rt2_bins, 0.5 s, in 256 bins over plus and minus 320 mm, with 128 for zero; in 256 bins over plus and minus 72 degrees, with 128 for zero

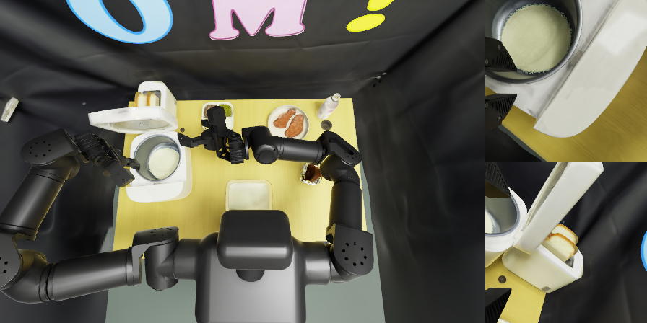R 428 233 266, 42 78 -47, 62 -62 -48, 108. L 274 466 207, -5 5 -100, -63 77 7, 29. Camera 152 7 1029, 19 2 -98, 0 -100 -2

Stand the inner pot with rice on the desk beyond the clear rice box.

0 120 137 117 119 134 124 0 128 128 128 128 128 128 184
